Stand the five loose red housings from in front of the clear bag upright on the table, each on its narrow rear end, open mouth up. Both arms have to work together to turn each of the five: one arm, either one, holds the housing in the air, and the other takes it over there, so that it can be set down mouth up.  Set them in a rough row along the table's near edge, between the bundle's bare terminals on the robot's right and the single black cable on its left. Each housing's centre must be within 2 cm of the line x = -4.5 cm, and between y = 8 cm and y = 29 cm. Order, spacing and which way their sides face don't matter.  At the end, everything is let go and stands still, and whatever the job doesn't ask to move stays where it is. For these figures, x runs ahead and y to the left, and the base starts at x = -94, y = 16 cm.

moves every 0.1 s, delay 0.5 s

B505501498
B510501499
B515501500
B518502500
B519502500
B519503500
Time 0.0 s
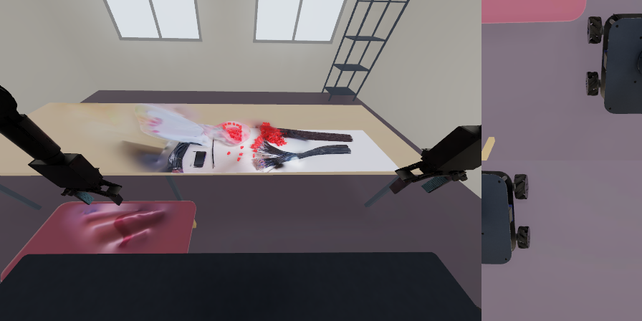C545 R620594315502600501600498504085 L388620315499600501600501501086 E500545

B519503500
B519503500
B519502500
B519502500
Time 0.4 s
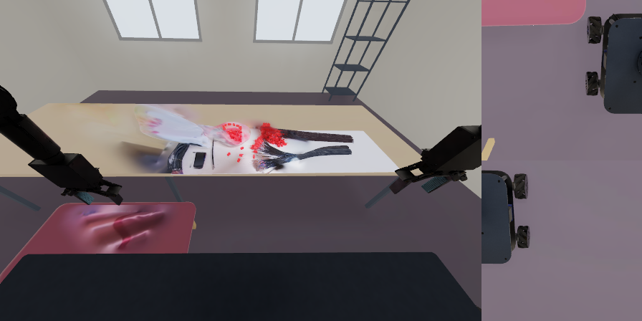C547 R625598315502600501600498504085 L393623315499600501600501501086 E500545

B519502500
B519503500
B519503500
B519503500
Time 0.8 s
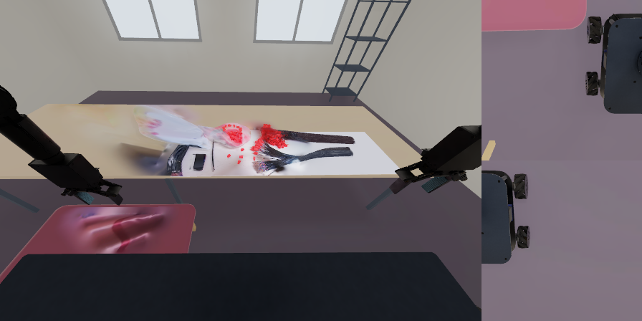C546 R620591317502600501600498504085 L388617317499600501600501500086 E500545

B518502500
B518502500
B518502500
B519503500
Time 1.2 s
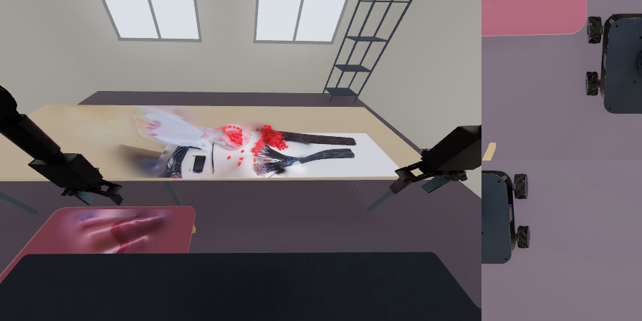C546 R620596313502600501600498502085 L389621318499600501600501499086 E500545

B519503500
B519503500
B519502500
B519502500
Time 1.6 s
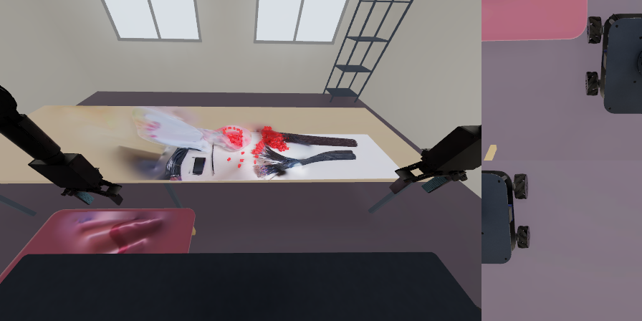C546 R620598318502600501600498504085 L388623317499600501600501501086 E500545

B519502500
B519503500
B519503500
B519503500
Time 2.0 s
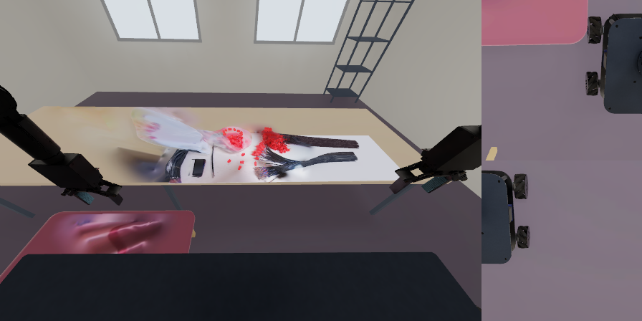C546 R621596315502600501600498503085 L390622317499600501600501500086 E500545

B519502500
B519502500
B519502500
B519503500
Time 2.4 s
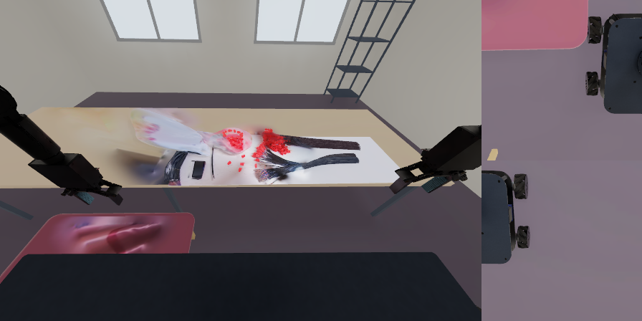C546 R620595310502600501600498502085 L389621314499600501600501499086 E500545

B519503500
B519503500
B518502500
B518502500
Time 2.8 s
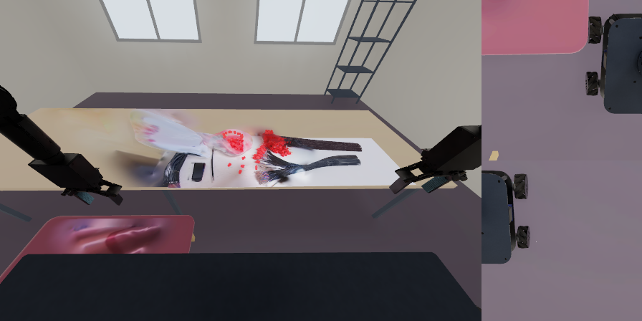C546 R626592315502600501600498503085 L394618318499600501600501499086 E500545

B518502500
B519503500
B519503500
B519503500
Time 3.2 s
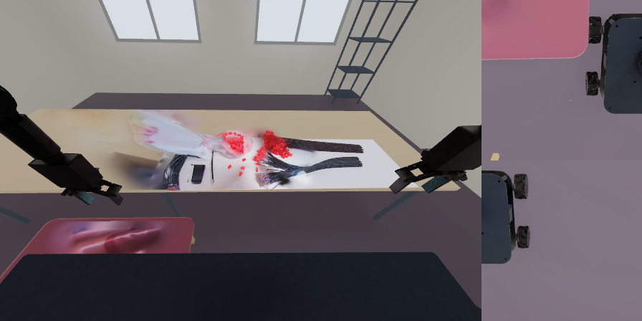C546 R618597319502600501600498503085 L387622321499600501600501500086 E500545

B519503500
B519502500
B519502500
B519502500
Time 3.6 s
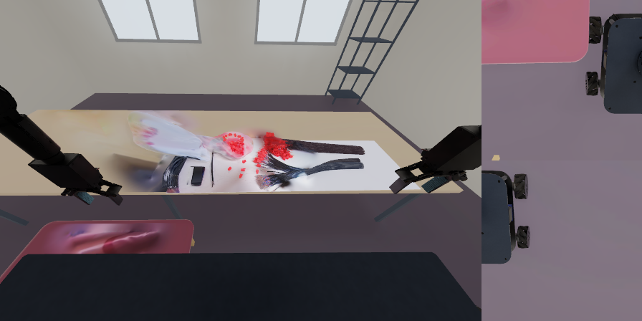C546 R622597314502600501600498503085 L390623316499600501600501499086 E500545

B519503500
B519503500
B519503500
B519502500
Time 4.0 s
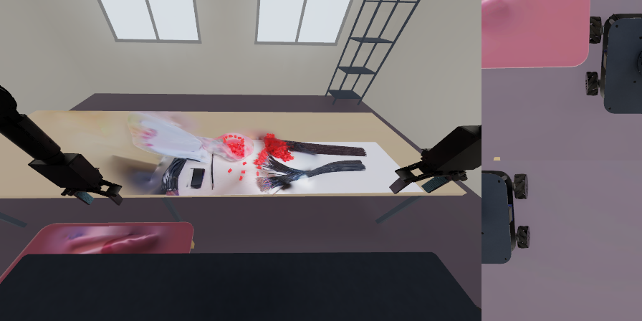C546 R618593310502600501600498503085 L386619313499600501600501499086 E500545

B519502500
B519502500
B519503500
B518503500
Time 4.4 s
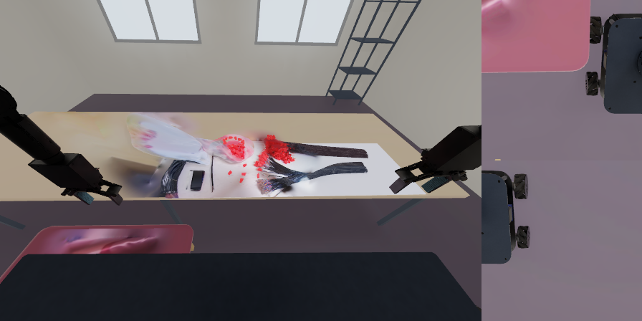C546 R621598314502600501600498503085 L389624315499600501600501500086 E500545

B518503500
B518502500
B519502500
B519502500
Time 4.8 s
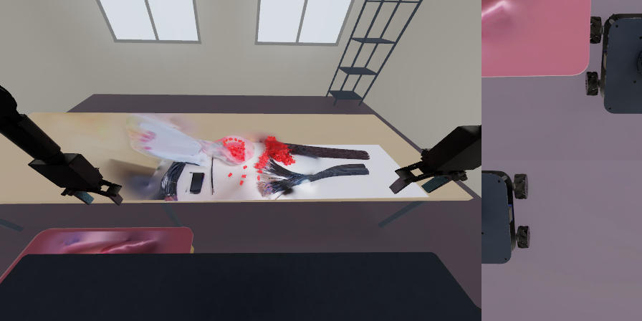C545 R624593314502600501600498503085 L392618316499600501600501500086 E500545

B519503500
B519503500
B519503500
B519502500
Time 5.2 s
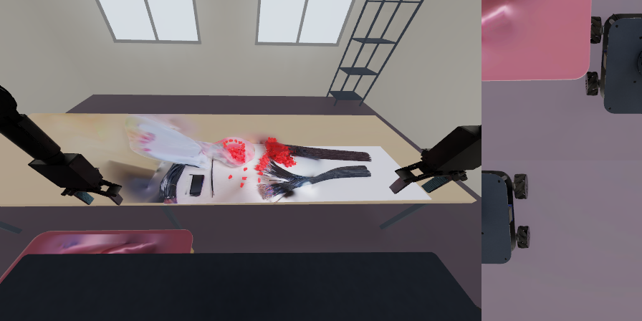C546 R621596315502600501600498503085 L390622318499600501600501499086 E500545

B519502500
B519502500
B519503500
B519503500
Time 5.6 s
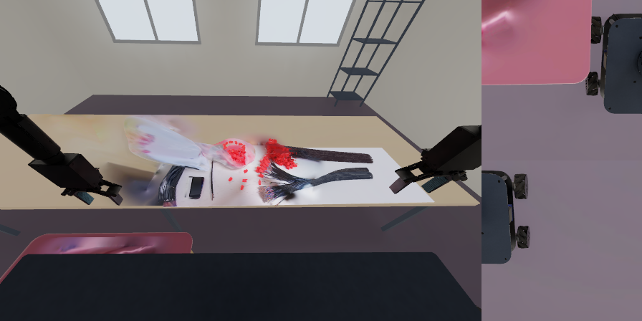C546 R626600314502600501600498503085 L394626317499600501600501499086 E500545

B519503500
B519502500
B519502500
B519502500
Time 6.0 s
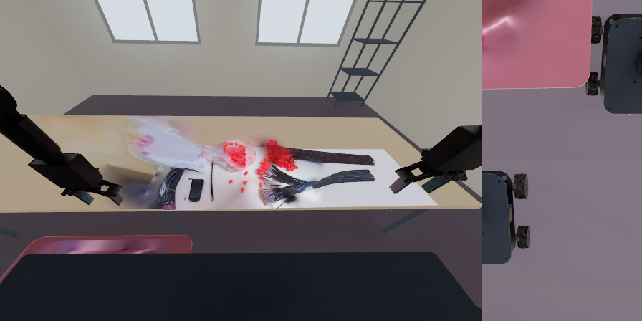C546 R625595314502600501600498503085 L393621318499600501600501499086 E500545

B518503500
B518503500
B518503500
B519502500
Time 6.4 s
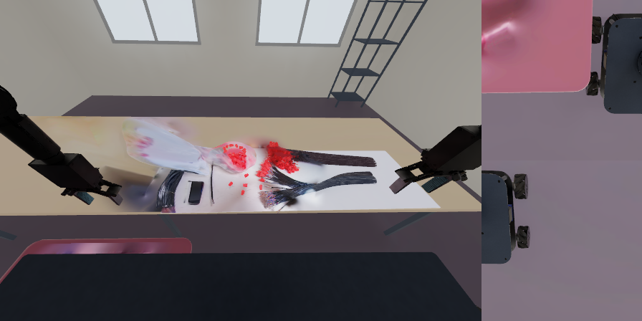C546 R624601314502600501600498503085 L392627316499600501600501500086 E500545

B519502500
B519502500
B519503500
B519503500
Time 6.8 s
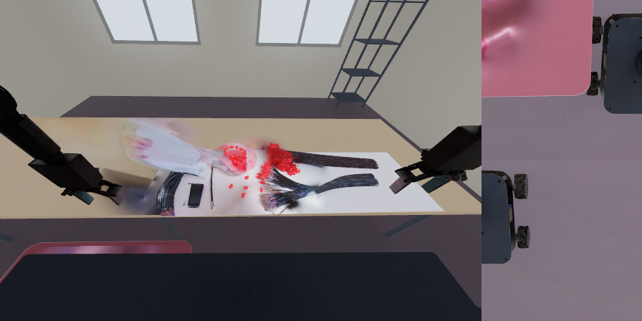C546 R622595316502600501600498504085 L390620317499600501600501500086 E500545

B519503500
B519502500
B519502500
B519502500
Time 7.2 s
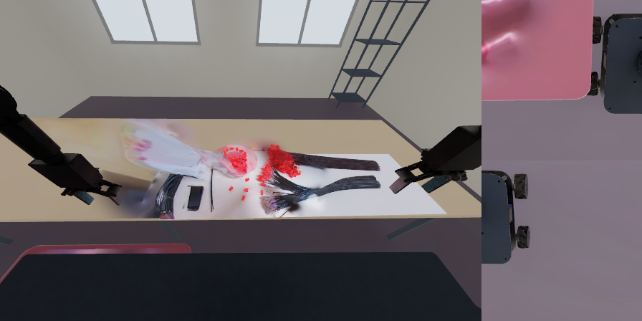C546 R620597316502600501600498503085 L388623318499600501600501500086 E500545

B519503500
B519503500
B519503500
B519502500
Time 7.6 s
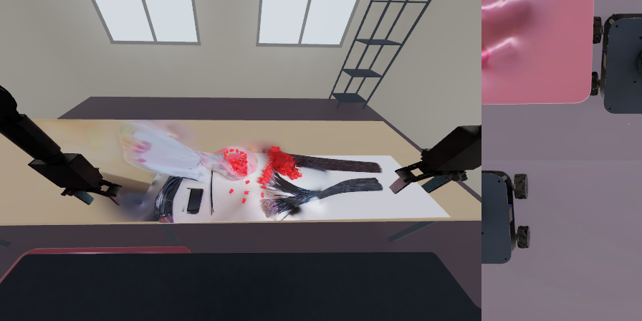C546 R622594316502600501600498502085 L390619320499600501600501499086 E500545

B519502500
B519502500
B518503500
B518503500
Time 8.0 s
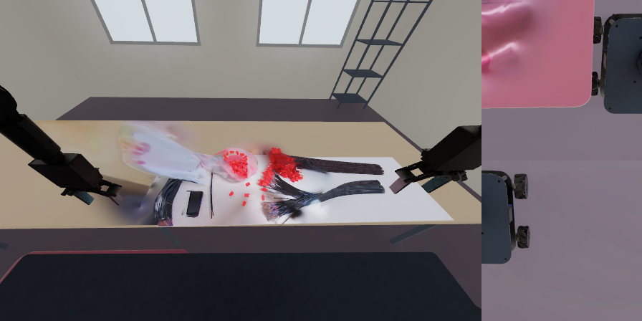C546 R624596315502600501600498503085 L393621318499600501600501499086 E500545

B518503500
B519502500
B519502500
B519502500
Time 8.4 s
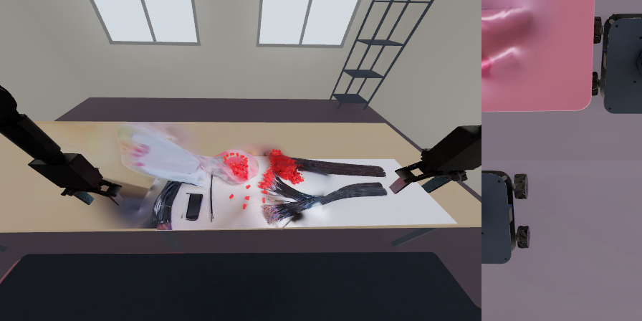C546 R618596319502600501600498504085 L386621318499600501600501501086 E500545

B519503500
B519503500
B519503500
B519503500
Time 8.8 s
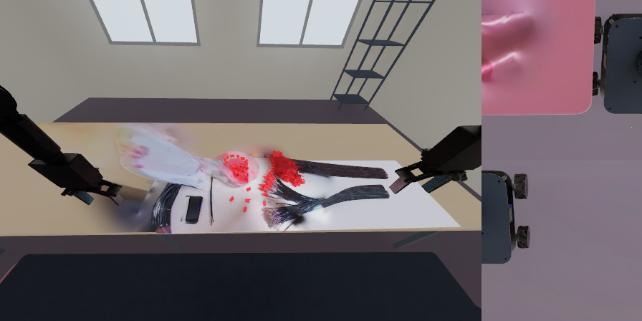C546 R622598315502600501600498503085 L390623316499600501600501500086 E500545

B519502500
B519502500
B519502500
B519502500
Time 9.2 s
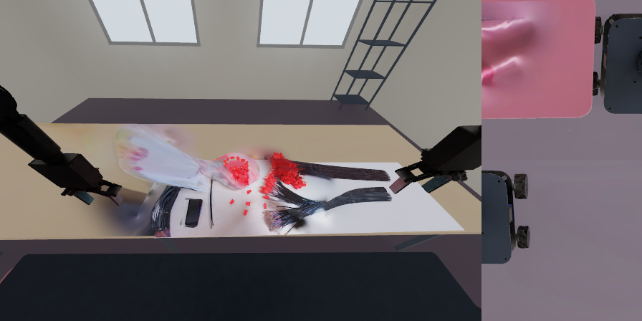C545 R623594312502600501600498503085 L391620316499600501600501499086 E500545

B519503500
B519503500
B519503500
B519503500
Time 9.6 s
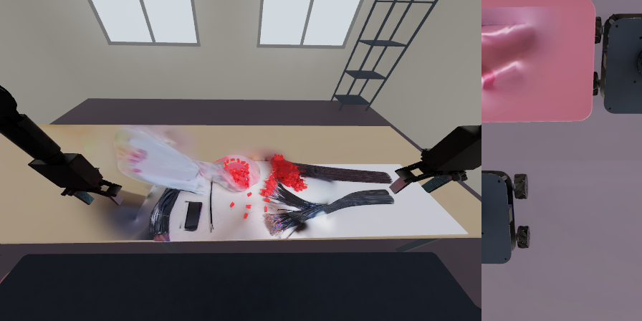C546 R621595315502600501600498503085 L390620318499600501600501499086 E500545

B518502500
B518502500
B518502500
B519502500
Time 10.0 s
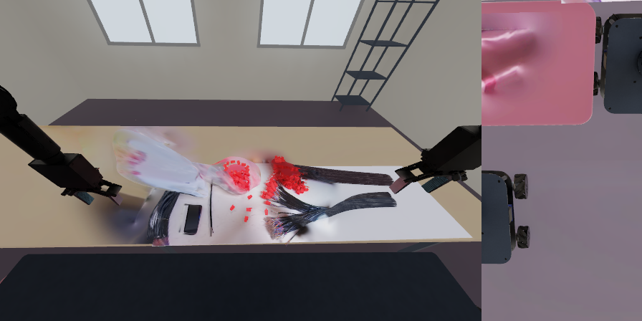C546 R621598308502600501600498502085 L389624313499600501600501498086 E500545

B519503500
B519503500
B519503500
B519503500
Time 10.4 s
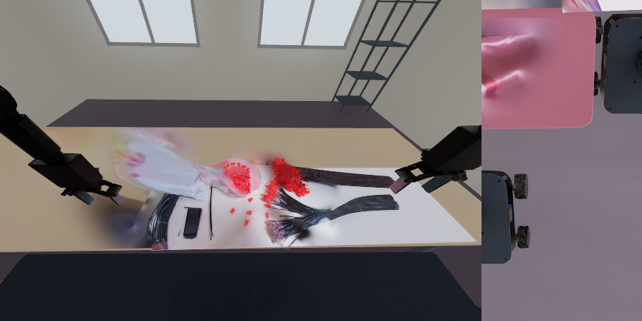C546 R623596313502600501600498502085 L391622317499600501600501499086 E500545

B519502500
B519502500
B519502500
B519502500
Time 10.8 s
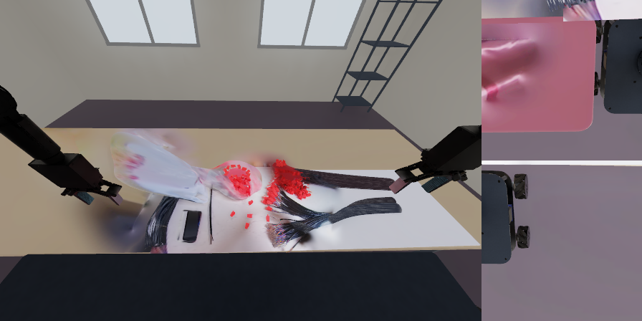C546 R622596310502600501600498501085 L391622316499600501600501498086 E500545

B519503500
B519503500
B519503500
B519503500
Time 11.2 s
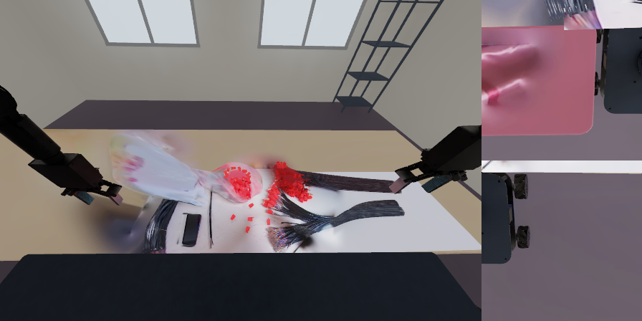C546 R620593315502600501600498503085 L389619318499600501600501499086 E500545

B519502500
B518502500
B518502500
B518502500
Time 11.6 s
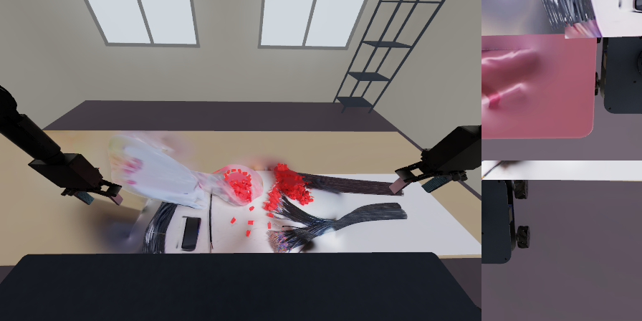C546 R618598315502600501600498502085 L386623319499600501600501499086 E500545

B519503500
B519503500
B519503500
B519503500
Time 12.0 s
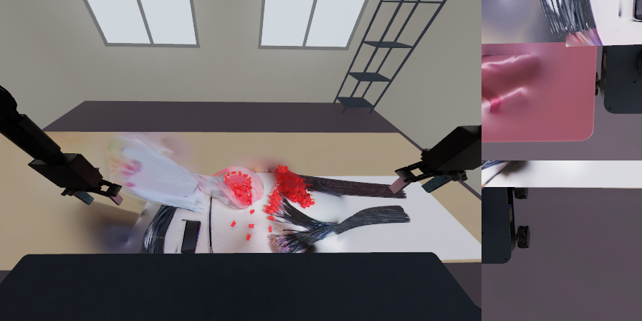C546 R621599312502600501600498504085 L389625312499600501600501500086 E500545

B519502500
B519502500
B519502500
B519503500
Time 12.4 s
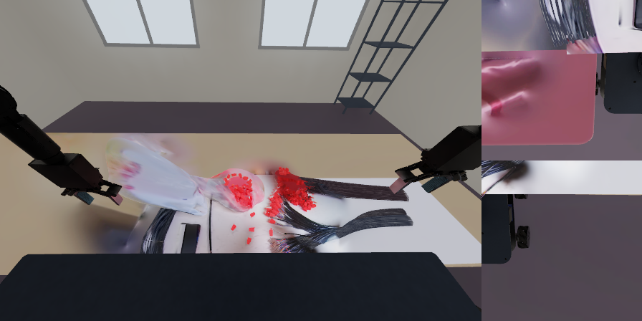C546 R623596315502600501600498503085 L391621317499600501600501499086 E500545

B519503500
B519503500
B519502500
B519502500
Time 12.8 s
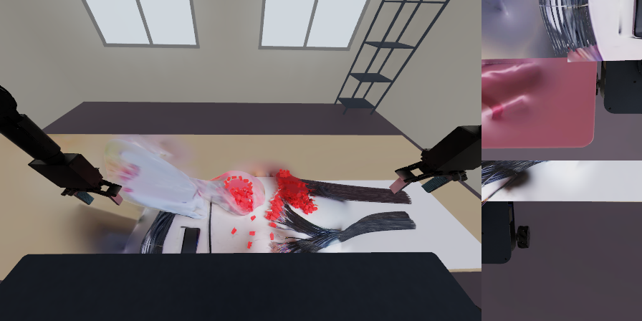C546 R619598313502600501600498503085 L387624316499600501600501499086 E500545

B519502500
B519503500
B514502500
B509502500
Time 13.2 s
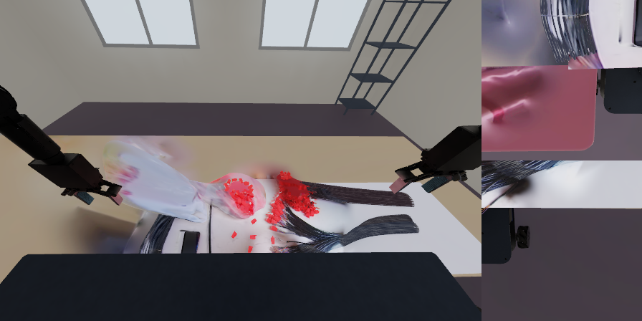C546 R622596315502600501600498501085 L391621322499600501600501498086 E500545

hold
hold
hold
hold
